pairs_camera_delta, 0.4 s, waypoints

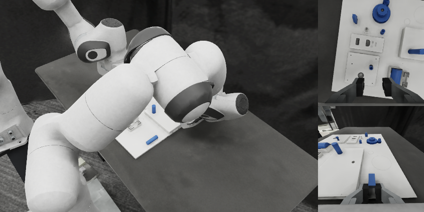R 137 30 1237, -46 12 88, 75 -47 47, 11. L -157 -71 1223, 1 74 68, 77 43 -47, 31. Camera 922, 0 -71 -71

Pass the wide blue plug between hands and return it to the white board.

R: position x=+0 y=+0 z=+0 rotation rx=+0.0 ry=-0.1 rz=+0.0 grip=-11 | L: position x=-2 y=+53 z=+53 rotation rx=+2.4 ry=+6.9 rz=+6.5 grip=+1
